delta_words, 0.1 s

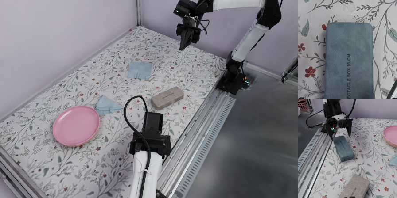R 139 454 633, -41 33 -85, -90 1 44, 3. L 14 637 290, 6 87 49, 99 0 -12, 86. Camera 714, 0 79 62, 100 0 0

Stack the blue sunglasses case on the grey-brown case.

R open 1 L down 12 away 1 tipaway 0 open 1
